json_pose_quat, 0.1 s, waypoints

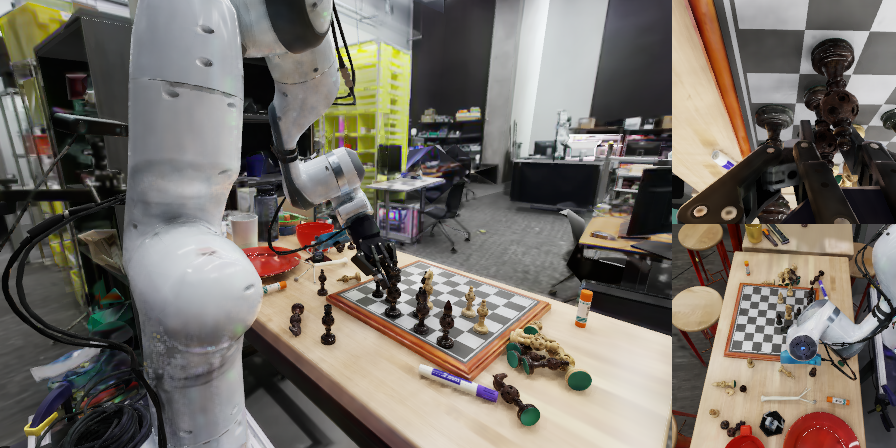R 457 72 68, 0 -61 -79, 100 -1 0, 21. Camera -103 -384 399, 64 73 -26, 75 -66 0
{"arm": {"position": [0.457, 0.072, 0.068], "rotation": [0.227, 0.672, 0.668, -0.227], "gripper": 0.021}}

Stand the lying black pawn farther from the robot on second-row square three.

{"arm": {"position": [0.458, 0.071, 0.066], "rotation": [0.230, 0.674, 0.664, -0.228], "gripper": 0.000}}
